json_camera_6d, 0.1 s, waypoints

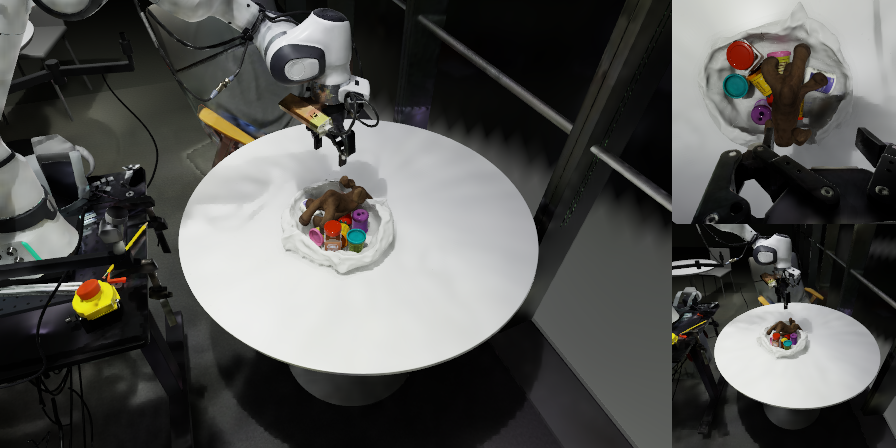R -15 -167 1129, -1 70 71, -67 -53 51, 83. Camera 901, 0 -71 -70
{"arm": {"position": [-0.015, -0.167, 1.129], "rotation": [-0.740, 0.471, -0.481, -0.673, -0.532, 0.514], "gripper": 0.083}}

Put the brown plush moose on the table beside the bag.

{"arm": {"position": [0.014, -0.143, 1.151], "rotation": [-0.726, 0.476, -0.496, -0.687, -0.514, 0.513], "gripper": 0.083}}
